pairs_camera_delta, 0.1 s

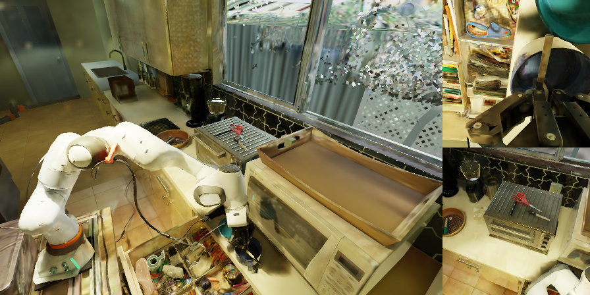R 91 387 832, 19 93 33, 74 -35 57, 7. Camera 822, 0 -85 -52

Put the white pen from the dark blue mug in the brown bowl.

position x=-2 y=-1 z=+1 rotation rx=+0.1 ry=-0.1 rz=+0.4 grip=-7
